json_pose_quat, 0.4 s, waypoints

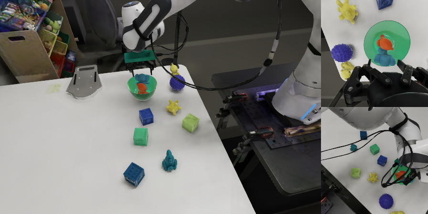R 535 -391 102, -6 1 -100, 99 -13 -6, 87. Camera 611 400 726, -14 -66 -74, -98 21 0
{"arm": {"position": [0.535, -0.391, 0.102], "rotation": [0.025, -0.753, -0.658, 0.020], "gripper": 0.087}}

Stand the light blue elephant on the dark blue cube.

{"arm": {"position": [0.539, -0.391, 0.080], "rotation": [0.019, -0.754, -0.657, 0.011], "gripper": 0.088}}
